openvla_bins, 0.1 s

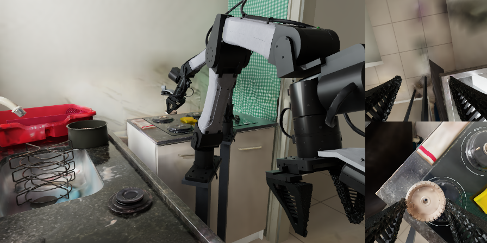R -60 -61 1340, -41 84 36, 36 -21 91, 72. L 201 136 339, 9 99 -8, -96 6 -28, 94. Camera 348, 0 -97 -23

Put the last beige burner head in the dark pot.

114 129 113 128 120 127 156 128 128 128 128 128 128 255
